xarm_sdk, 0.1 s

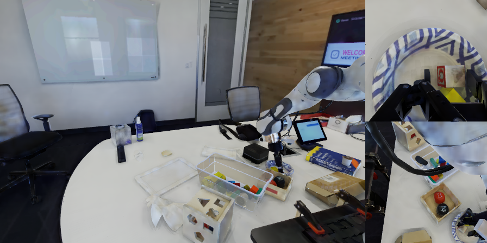R 565 -204 31, -44 -11 -89, -68 70 25, 54. Camera -151 621 662, 89 -29 -35, -30 -95 1
arm.set_servo_cartesian([564.8, -203.7, 31.0, 164.6, -22.5, -129.8])
arm.set_gripper_position(523)

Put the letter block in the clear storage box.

arm.set_servo_cartesian([560.8, -204.5, 28.9, 164.6, -22.5, -129.7])
arm.set_gripper_position(137)
